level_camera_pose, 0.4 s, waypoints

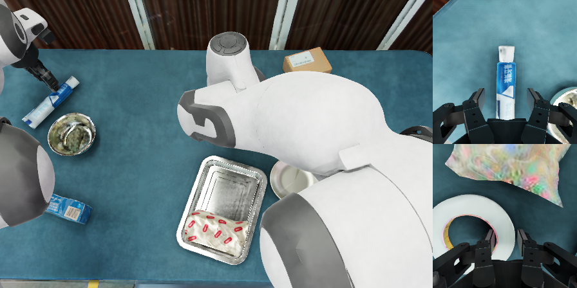R 14 810 392, 0 100 -1, 3 -1 -100, 34. L -476 741 486, -1 100 0, 79 0 -61, 58. Camera 831, -1 93 37, 100 1 0
R504703348500600499503499400034 L381685371499600500579500439058

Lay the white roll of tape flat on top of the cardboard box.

R503703349500600500503500400000 L381685371499600500580500439058
